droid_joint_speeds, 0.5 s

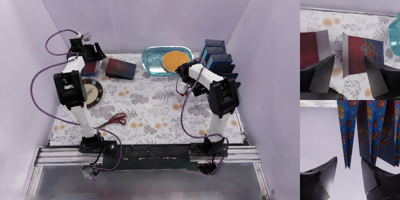R joints 23 108 82 -78 46 -68, 325 -326 163, 11 -74 -66, 99 13 2, 50. L joints 13 112 87 -11 28 -6, 529 349 159, 80 -28 -53, -9 -93 36, 66. Camera -220 27 942, 49 0 -87, 2 -100 1

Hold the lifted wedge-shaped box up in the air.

[-0.08, 0.03, 0.49, -0.09, -0.59, -0.15, 0.26, 0.00, 0.00, 0.00, 0.00, 0.00, 0.00, 0.29]
